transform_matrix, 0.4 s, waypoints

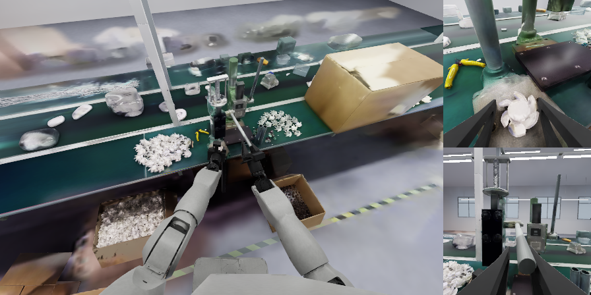R 616 -47 278, 87 32 37, 34 -94 2, 25. L 739 83 46, 93 -13 -34, -14 -99 -1, 57. Base. Camera 161 61 895, 57 0 -83, 0 -100 0
right matrix: -0.353 0.342 0.871 0.616 -0.110 -0.940 0.324 -0.047 0.929 0.018 0.369 0.278; gripper: 0.025
left matrix: 0.336 -0.143 0.931 0.739 -0.056 -0.990 -0.132 0.083 0.940 -0.008 -0.341 0.046; gripper: 0.057
base: 0.000 0.000 0.000

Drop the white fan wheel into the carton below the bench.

right matrix: -0.353 0.339 0.872 0.610 -0.112 -0.941 0.321 -0.050 0.929 0.016 0.370 0.266
left matrix: 0.338 -0.141 0.930 0.739 -0.054 -0.990 -0.130 0.084 0.939 -0.006 -0.343 0.045; gripper: 0.041
